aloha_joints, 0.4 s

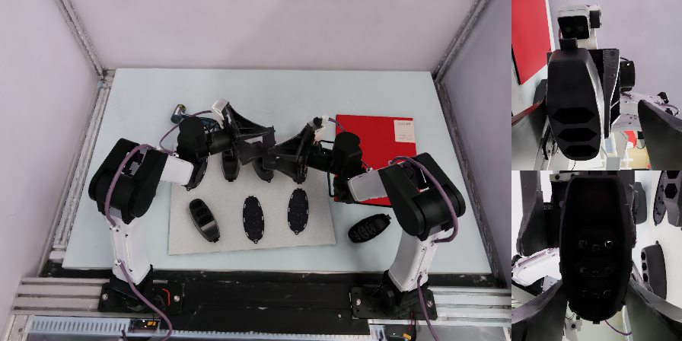R joints 23 108 41 62 -46 88, 327 -11 156, 36 93 -6, -4 -4 -100, 54. L joints -20 114 49 64 48 -90, 366 14 170, 36 -93 1, 0 1 100, 88. Camera -160 21 945, 49 1 -87, 2 -100 0
[-0.356, 1.990, 0.864, 1.123, 0.843, -1.571, 0.99, 0.410, 1.878, 0.717, 1.084, -0.797, 1.539, 0.61]

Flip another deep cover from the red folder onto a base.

[-0.356, 1.990, 0.864, 1.123, 0.843, -1.571, 0.98, 0.421, 1.889, 0.752, 1.121, -0.768, 1.558, 0.14]
